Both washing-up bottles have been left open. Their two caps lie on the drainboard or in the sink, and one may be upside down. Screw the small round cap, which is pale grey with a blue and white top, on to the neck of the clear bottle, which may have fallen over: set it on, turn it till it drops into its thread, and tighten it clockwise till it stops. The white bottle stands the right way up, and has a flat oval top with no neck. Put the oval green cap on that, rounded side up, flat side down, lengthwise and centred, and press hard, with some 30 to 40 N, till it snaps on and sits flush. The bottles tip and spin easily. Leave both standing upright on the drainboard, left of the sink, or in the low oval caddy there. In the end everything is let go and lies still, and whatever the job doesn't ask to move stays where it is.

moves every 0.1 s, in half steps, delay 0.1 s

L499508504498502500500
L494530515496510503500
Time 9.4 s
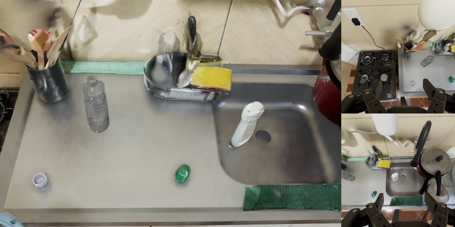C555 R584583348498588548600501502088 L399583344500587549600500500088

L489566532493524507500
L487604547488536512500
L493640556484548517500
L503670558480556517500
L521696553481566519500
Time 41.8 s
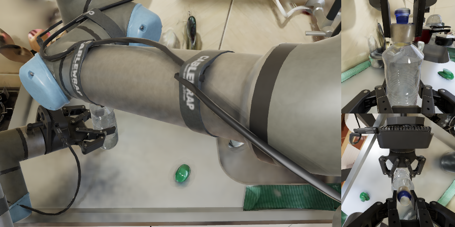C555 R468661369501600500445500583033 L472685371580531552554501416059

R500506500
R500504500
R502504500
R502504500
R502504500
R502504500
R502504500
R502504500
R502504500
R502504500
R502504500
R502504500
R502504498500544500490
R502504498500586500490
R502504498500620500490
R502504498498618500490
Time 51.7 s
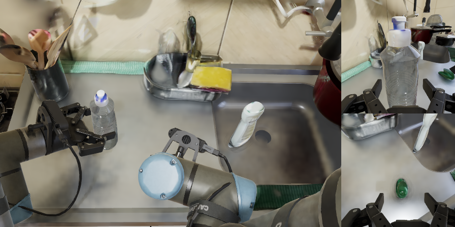C555 R519696341522587545590500455087 L472685371580530553555502416087

R501510504500498500494
R502520510500496500494
R504528512500496498488
R506526513500498498493
R503516508500498498494
R503514508500498500494
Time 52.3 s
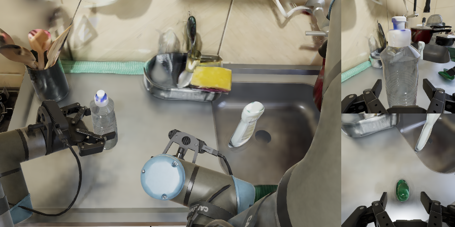C555 R520701343522586545590500457075 L472685371580530553555502416087

R501516508500498500494
R503518508500500500494
R503516508500500500493
R503514508500500500493
R504516510500500500494
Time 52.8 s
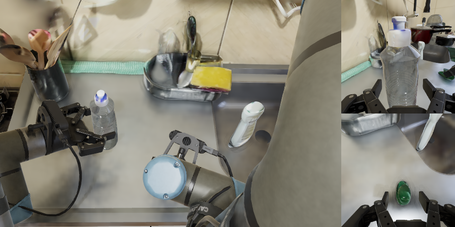C555 R521704344521587546591500458065 L472685371580530553555502416087

R503512506
R501506504500500500460
R500502502500500500460
R500500502500500500460
R500500500500500500460
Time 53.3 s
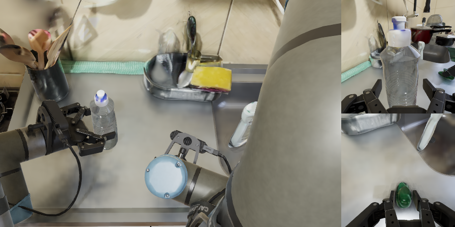C555 R521705345521587546591500458043 L472685371580530553555502416087

R500500500500500500468
R500500500500500500468
R500500500500500500468
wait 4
R500488500
R500476500
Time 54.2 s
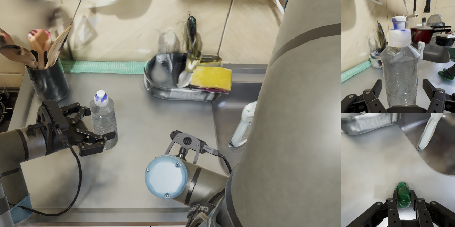C555 R521705345521587546591500458032 L472685371580530553555502416087

R498466500
R498466500
R498478500
R498490500
hold
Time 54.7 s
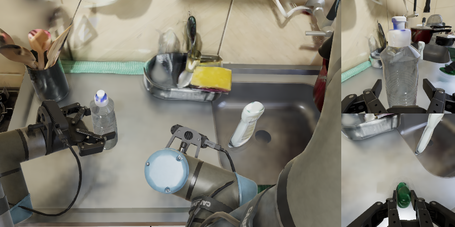C555 R521700345521586546591500458032 L472685371580530553555502416087

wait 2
R511492517500506500490
R537470557500522500490
R582436606500542500490
R629404639500558500490
R664384638500562500490
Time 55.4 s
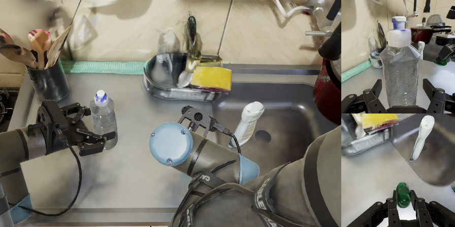C555 R530693357528586541583500444032 L472685371580530553555502416087

R668384613502556500490
R626412569502538500490
R566456530500518500490
R517488505
hold
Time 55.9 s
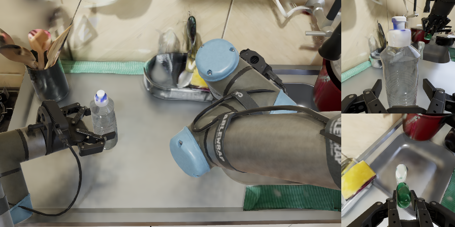C555 R557674376540586531561500421032 L472685371580530553555502416087

hold
hold
R528508526500502500490
R584524570500506500490
R613532587500506500490
R580522556
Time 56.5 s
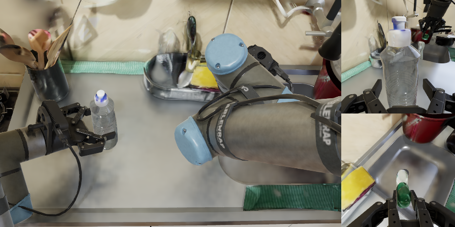C555 R565676383541586530559500419032 L472685371580530553555502416087

R527508516
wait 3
R500504500
R500508500
R500512500
R500512498
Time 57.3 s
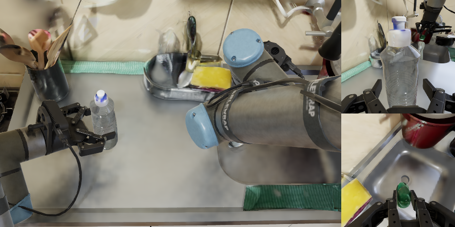C555 R572679387541586530558500419032 L472685371580530553555502416087

R500512498
R500510498
R502510500
R502508500
R502506500
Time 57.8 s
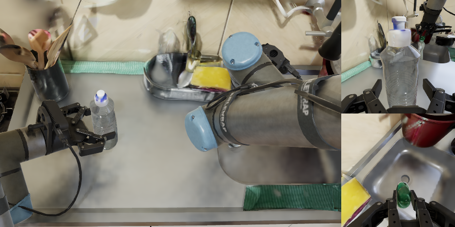C555 R571681387541586530559500419032 L472685371580530553555502416087

R502506498
R502506498
R502508498
R502508498
R502508498
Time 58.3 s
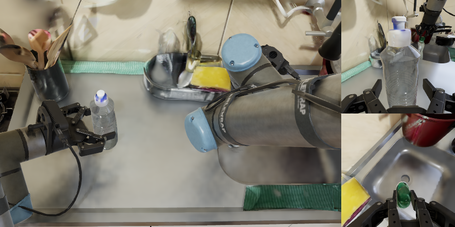C555 R571682387541586530558500419032 L472685371580530553555502416087

R502508498
R502508498
R502510498
R501510496
R501510496
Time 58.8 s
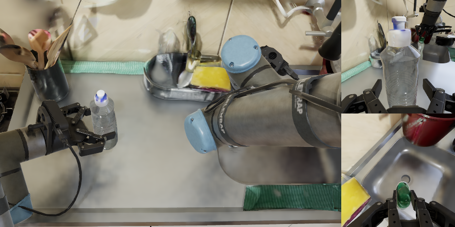C555 R571683388541586530558501419032 L472685371580530553555502416087

R501508496
R501508496
R501506496
hold
hold
